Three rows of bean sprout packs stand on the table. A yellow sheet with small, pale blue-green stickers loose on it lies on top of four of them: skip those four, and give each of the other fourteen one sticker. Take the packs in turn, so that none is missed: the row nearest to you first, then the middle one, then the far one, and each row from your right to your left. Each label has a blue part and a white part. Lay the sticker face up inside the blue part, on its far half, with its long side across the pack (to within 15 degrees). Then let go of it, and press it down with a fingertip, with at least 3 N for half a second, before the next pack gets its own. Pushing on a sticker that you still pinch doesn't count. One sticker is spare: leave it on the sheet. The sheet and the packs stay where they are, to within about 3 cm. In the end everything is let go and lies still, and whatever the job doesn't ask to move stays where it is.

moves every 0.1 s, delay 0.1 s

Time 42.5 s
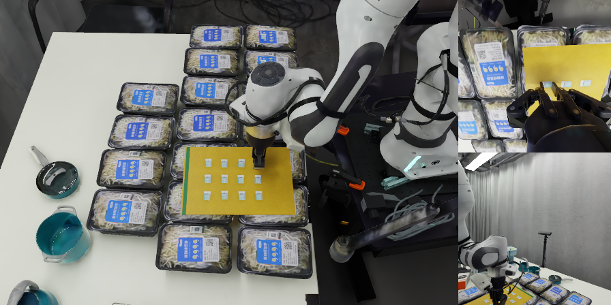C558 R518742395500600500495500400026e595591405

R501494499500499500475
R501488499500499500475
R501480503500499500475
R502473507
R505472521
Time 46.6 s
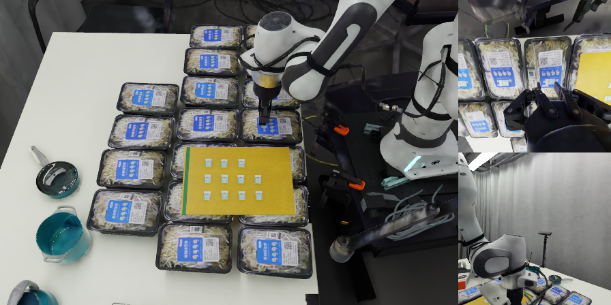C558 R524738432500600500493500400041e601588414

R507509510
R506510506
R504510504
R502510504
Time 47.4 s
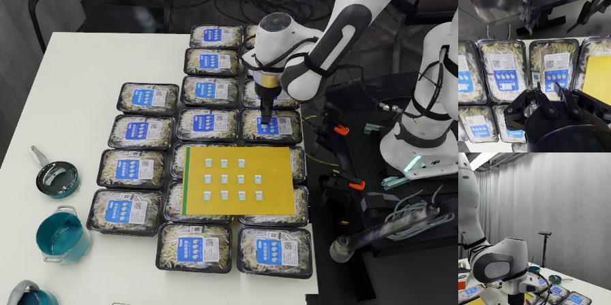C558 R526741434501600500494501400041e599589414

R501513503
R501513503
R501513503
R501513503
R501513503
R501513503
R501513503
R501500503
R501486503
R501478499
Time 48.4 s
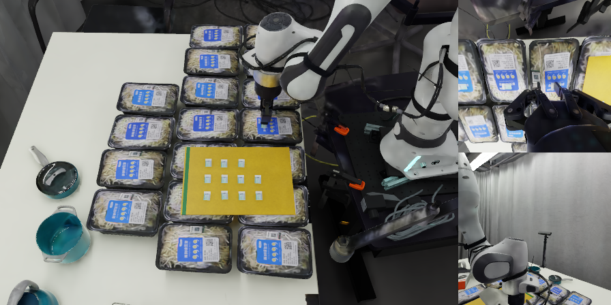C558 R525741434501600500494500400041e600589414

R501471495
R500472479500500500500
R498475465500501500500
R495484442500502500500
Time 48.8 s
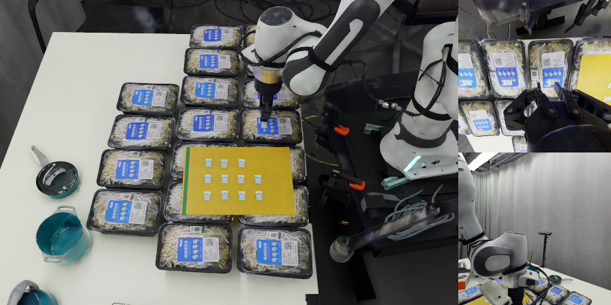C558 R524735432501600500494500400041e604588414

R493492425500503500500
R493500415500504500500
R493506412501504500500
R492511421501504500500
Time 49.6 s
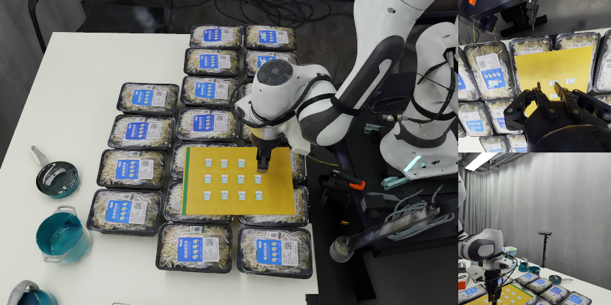C558 R520736388501600500487500401041e602588405

R490519484
R492515491
R494512495
R495510497
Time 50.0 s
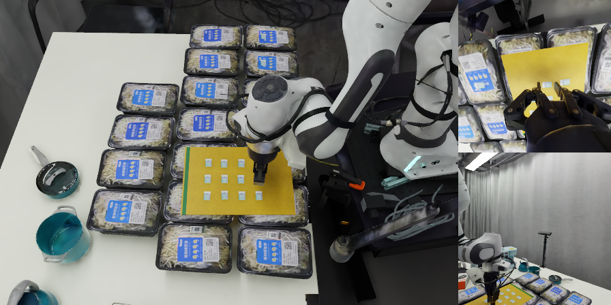C558 R519740383501600500486500401041e596591403

R496508498
R496508498
R496508498
R496509498
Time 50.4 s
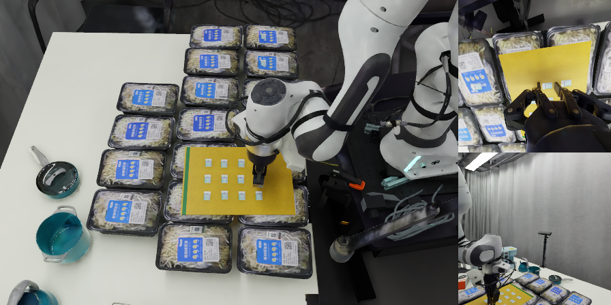C558 R519742383501600500486500401041e594591402

R496510498
R497510498
R497510498
R498510498
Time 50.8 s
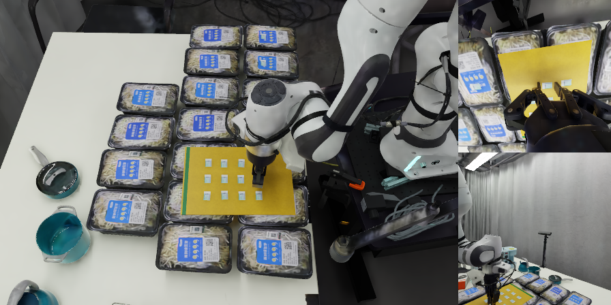C558 R518742383501600500486500401041e594592402

R498510498
R498510498
R498510498
R498510498
R498510498
R498505498
R498500498
R498499498501500501460
R498499498501500501460
R499498498501500501461
R500498499500499500472
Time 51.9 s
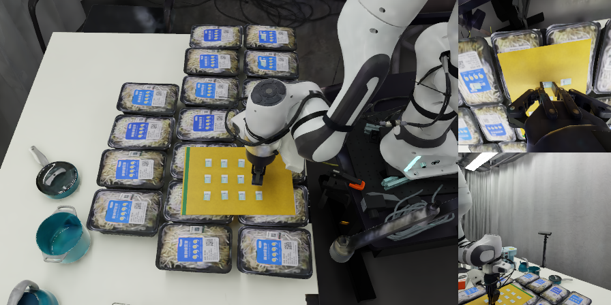C558 R518742383500600500485500401026e594592402

R500494499500499500475
R500488500500499500475
R500480496500499500475
R501473492
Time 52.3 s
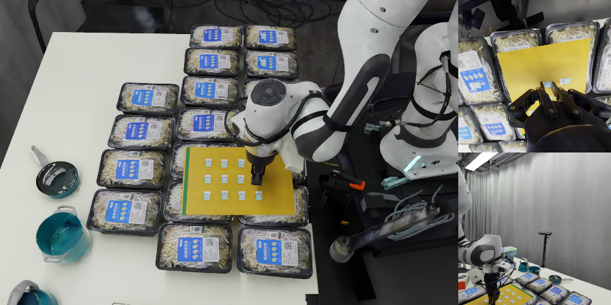C558 R517741382500600500485500401025e594591402

R503473478500498500490
R504475465
R505482444500497500490
R505488430501496499490
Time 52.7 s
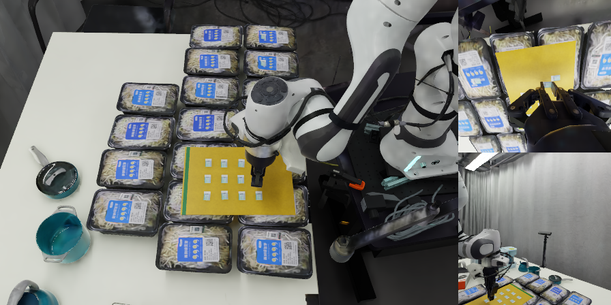C558 R517735376500600500486500401025e598590401

R504496421501495499490
R502503418501495499490
R499511425501495499490
R497516434501496499490
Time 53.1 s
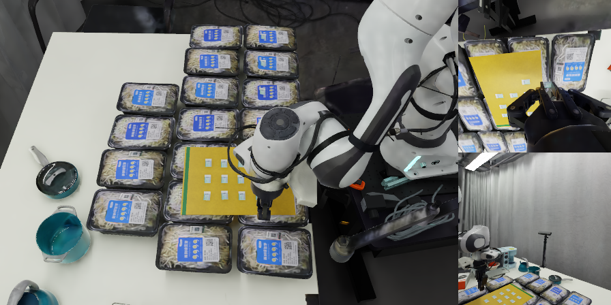C558 R519732352499600499491499400025e598591396

R495519449502497498490
R495520460502498498490
R494518474
R495517483
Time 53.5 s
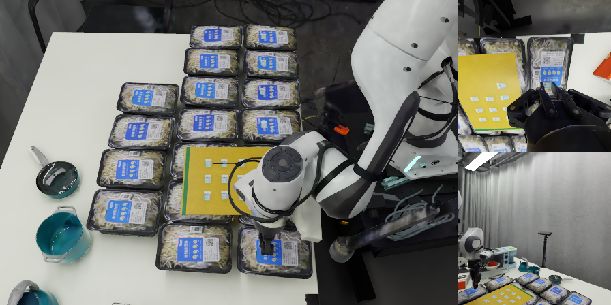C558 R519736336500600499494499400025e591595390

R496513491
R496511496
R497508498
R497507498
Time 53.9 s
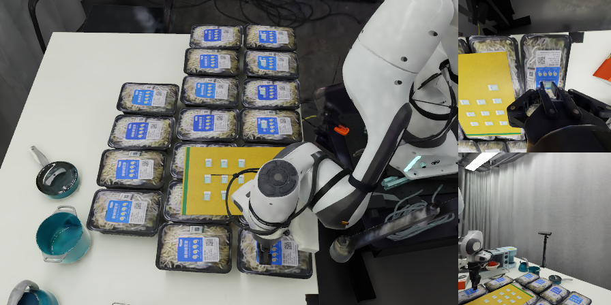C558 R519740333501600500494500400025e588597387

R497507498
R497508498
R497509498
R497512498
R497512498
R497512498
R497512498
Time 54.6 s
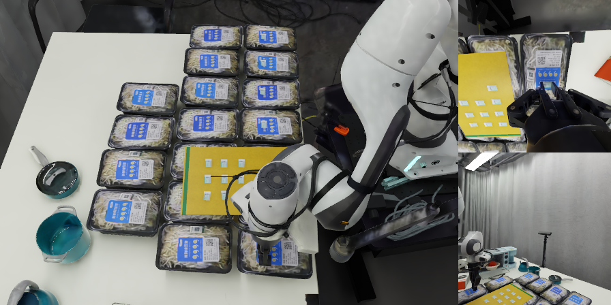C558 R519741333501600501494501400025e587598387

R497512498
R497512498
R497512498
R497512498
R497512498
R497508498500499501516
R497505498500499501516
R497499498500499501516
R497492498500499501509
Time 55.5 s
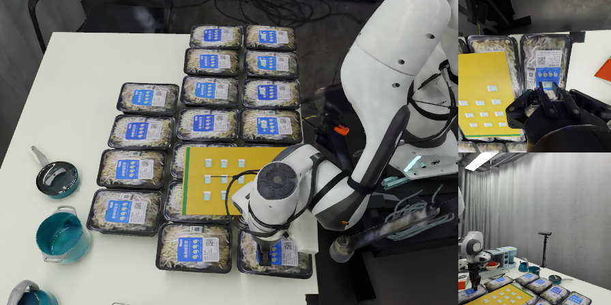C558 R519741333501600501494501400036e587598387

R498487500
R500484503
R504486512
R507490519
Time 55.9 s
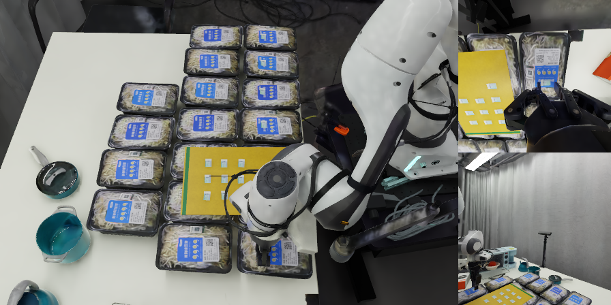C558 R517740332500600500494500400040e588598387

R510497524
R511503527
R509505522
R506506515
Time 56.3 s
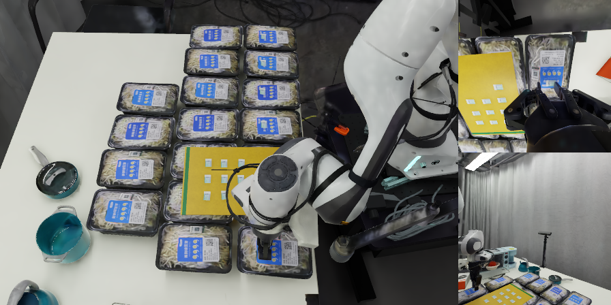C558 R519740337501600501493501400040e589597389

R504504509499497501500
R502504506499497501500
R501505506499497501500
R501507506499497501500
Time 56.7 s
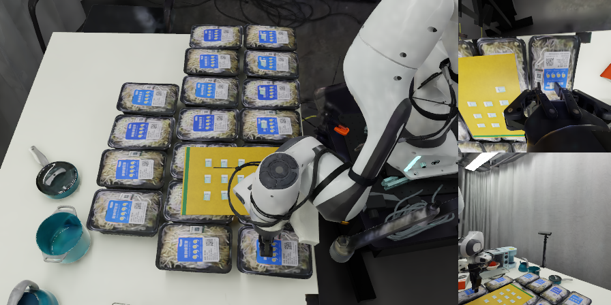C558 R520741338501600501493501400040e589596389

R501511506
R501515506
R501515506
R502515506
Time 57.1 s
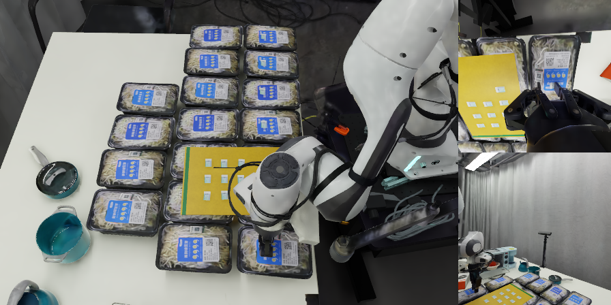C558 R520741338501600501493501400040e589596389

R502515506
R502515506
R502515506
R502515506
R502515506
R502515506
R502501506
R502487506
R502480510
R502473514
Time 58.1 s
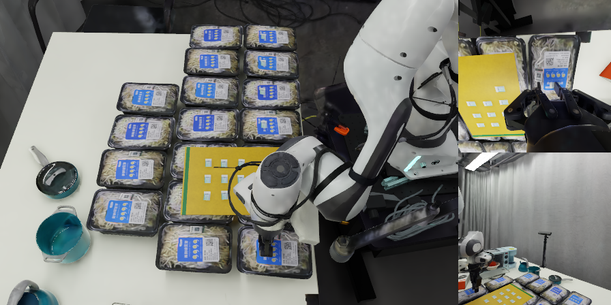C558 R519740338500600500493500400040e589596389

R503473527500497500500
R504477538500496499500
R506488553499495499500
R506498564499495499500
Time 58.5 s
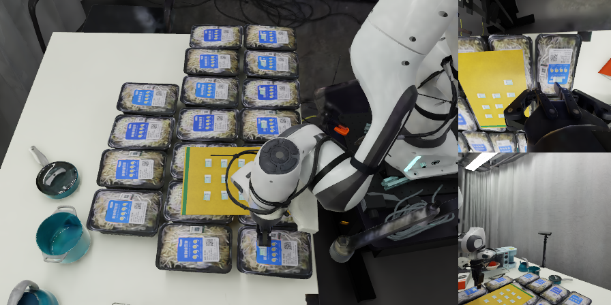C558 R518735343499600501495501400040e593594392

R507506567499495499500
R506510564499495500500
R506512551498495500500
R505512539498495501500
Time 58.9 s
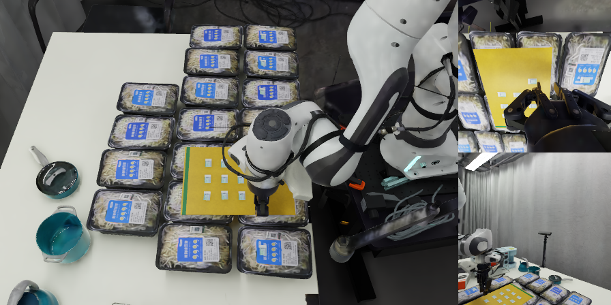C558 R518737362501600502498502400040e595592397

R505510525498496501500
R504510516498497501500
R503509508498497501500
R502509505498498501500
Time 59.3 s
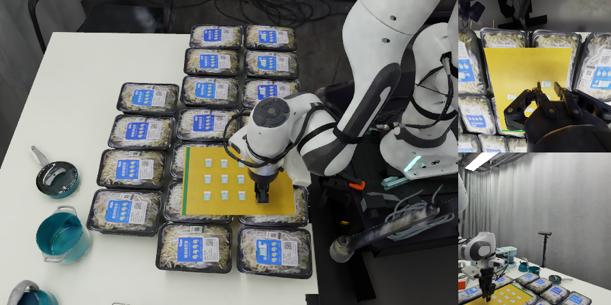C558 R519740370501600502500502400040e594592399

R502509503
R501509503
R501509503
R501509503
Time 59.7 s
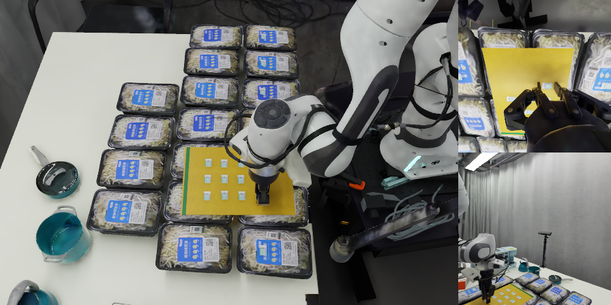C558 R519742371501600502500502400040e593592399

R500509504
R501512504
R501512504
R502512504
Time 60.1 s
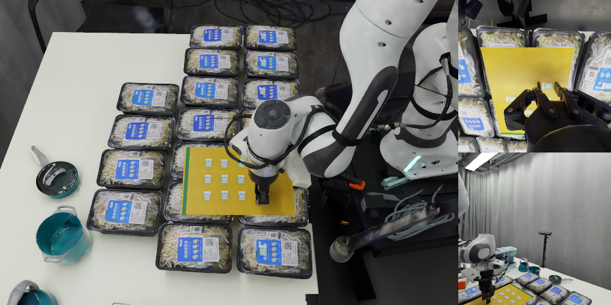C558 R519742370500600501500501400040e593592399

R502512504
R502512504
R502512504
R502512504
R502512504
R502511504
R502506504
R502501504
R502500504499498500460
R502500504499498500460
R502499504499498500462
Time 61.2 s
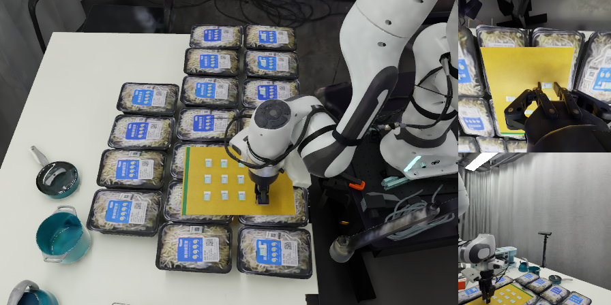C558 R518742370500600501500501400032e593592399

R503500505499498499472
R503494505499498499475
R503489505499498499475
R502481509499499499475
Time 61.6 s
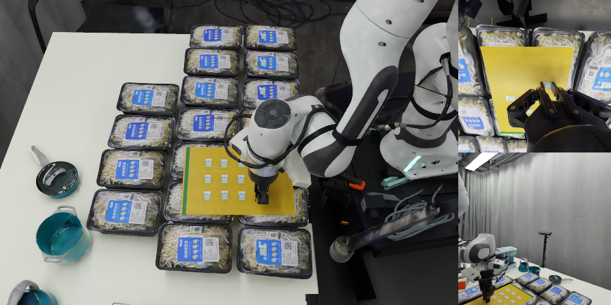C558 R518742370500600501501501400024e593592399

R501474513
R497473528
R494475542
R489482562
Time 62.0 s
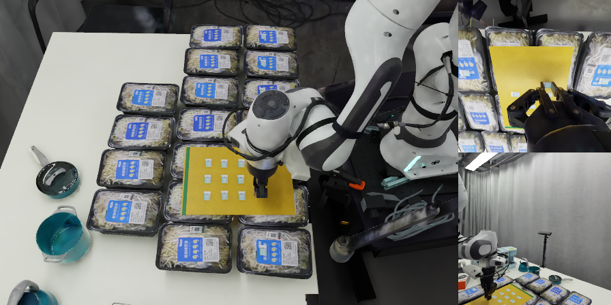C558 R517737374500600501500501400024e596591401

R487489577
R485494588499500499490
R484496594
R482496594
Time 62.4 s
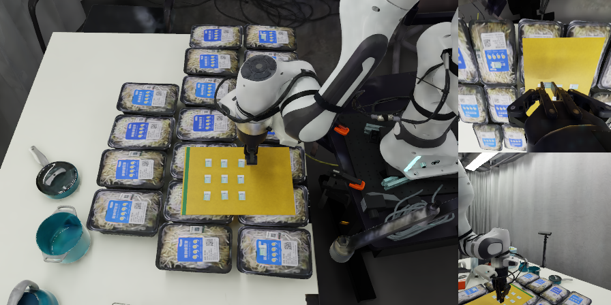C558 R512734397500600502499502400024e597590406

R479497593
R476499592498499499490
R474502592
R472504593
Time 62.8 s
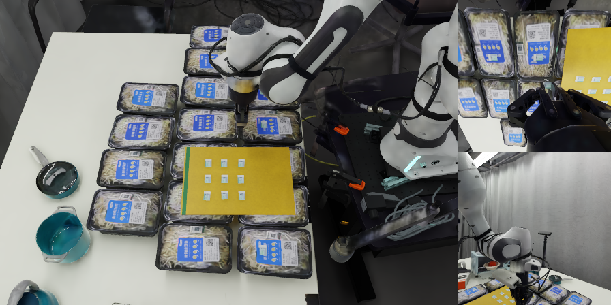C558 R507732427499600502498502400024e595591412

R471505593499499499490
R470506594
R470506594
R469506594498499499490
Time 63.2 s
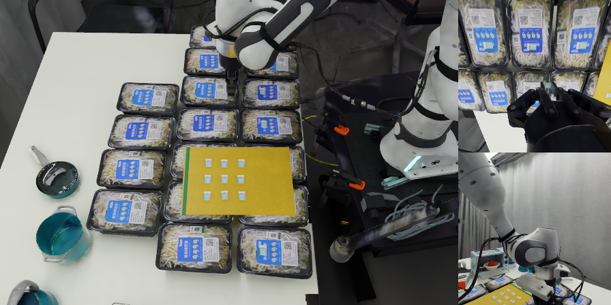C558 R500732456500600502496502400024e587595419

R468506595
R467507596
R466508597498499500490
R466511595
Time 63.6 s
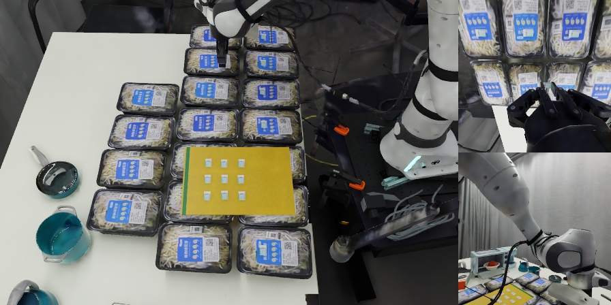C558 R494731485500600502495502400024e578603429

R466514592
R468518583
R469520575498498500490
R472522560
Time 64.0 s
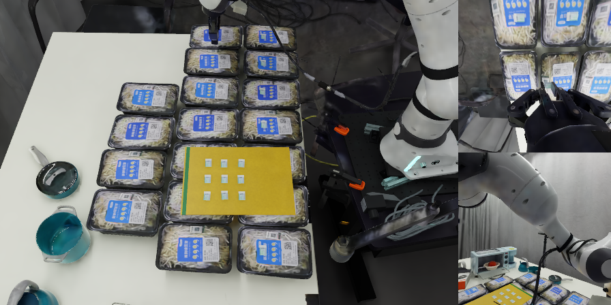C558 R488733512501600502494502400024e570616440

R475522549
R479520533498498501490
R482518523498498502490
R486514512498498502490
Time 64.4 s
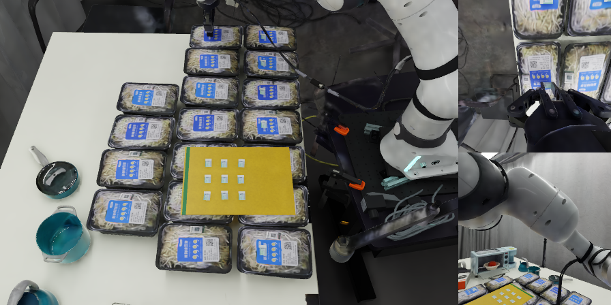C558 R483739526502600502493503400024e565629448

R489510506497498502490
R492508503497498502490
R494506502497498502490
R495506502497498502490
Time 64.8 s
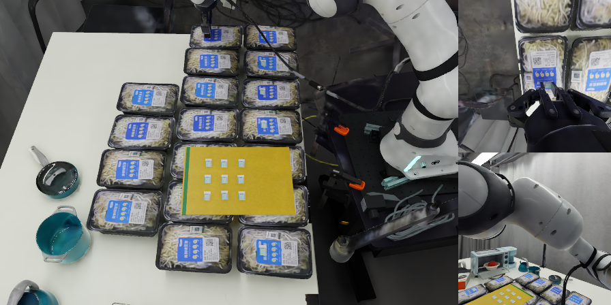C558 R481742528502600503493503400024e563634450

R496507502497498502490
R496509501497498502490
R496511501497498502490
R496511501497498503490
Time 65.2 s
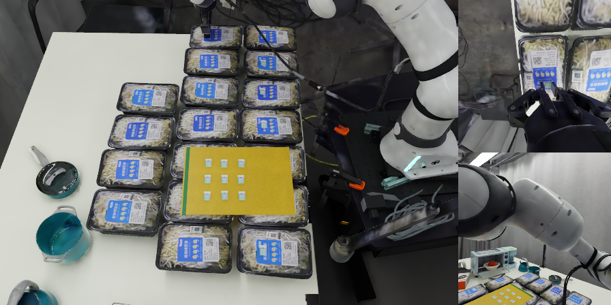C558 R481743528503600502493502400024e563635450

R496511501498498503490
R496511501498498503490
R496511501498498502490
R496511501498498502490
R496511501498498502490
R496511501498498502490
R496511501498498502490
R496508501498498502516
R496506501498498502516
R496499501498498502516
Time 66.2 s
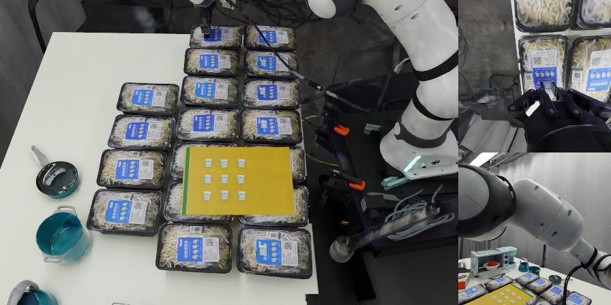C558 R481743528503600502493502400027e563635451

R496492502498498503510
R496487503498498503500
R497485505498498502500
R500488509497498502500
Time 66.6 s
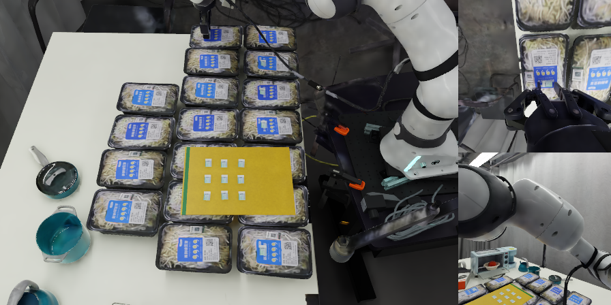C558 R481742528502600503493503400040e563635451

R502491513497498502500
R502499516497498502500
R501506516497498502500
R499511511498498502500
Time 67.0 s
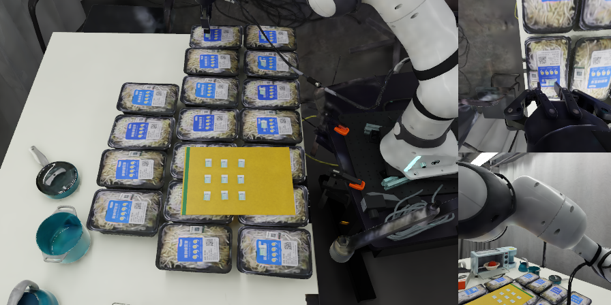C558 R481739531502600502493502400040e564635452

R496513506498497502500
R494512502498497502500
R493510501498497502500
R494509502498498503500
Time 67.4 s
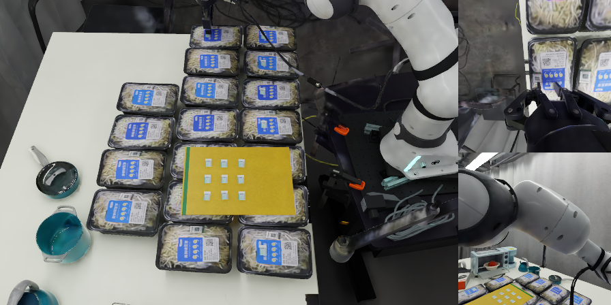C558 R482742533503600502493502400040e564638453

R494508502498498503500
R495512502498498503500
R495516502498498503500
R495516502498498503500
R495516502498498503500
R495516502498498503500
R495516502498498503500
R495516502498498503500
R495516502498498503500
R495516502498498503500
R495516502498498503500
R495502502498498503500
R495488502498498503500
R497480498498498502500
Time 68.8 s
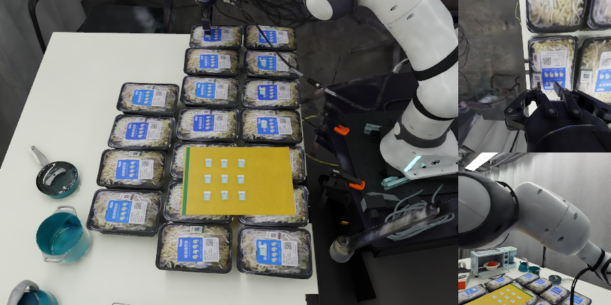C558 R482742533503600502493502400040e563638454

R498474493497498502500
R504474477497498502500
R508477462497498502500
R514484438497498501500
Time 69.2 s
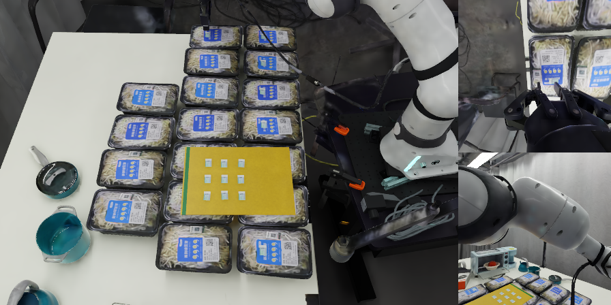C558 R481737532502600502494502400040e564635452

R519489421
R525493405
R531494397
R536494394
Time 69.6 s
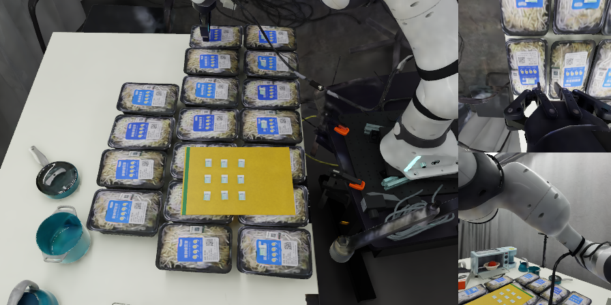C558 R481735513501600500495500400040e566622443

R539493395
R541493397
R541493399501499501500
R539493401
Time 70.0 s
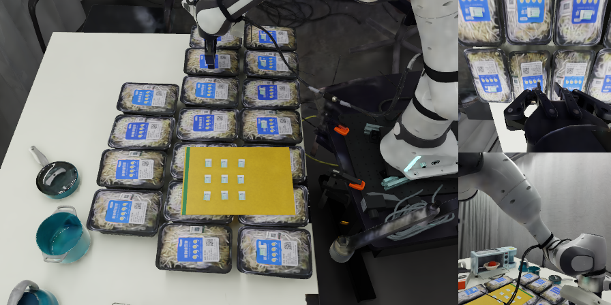C558 R486735486502600499495499400040e571609430

R538493402
R536492403
R535492404
R533493405
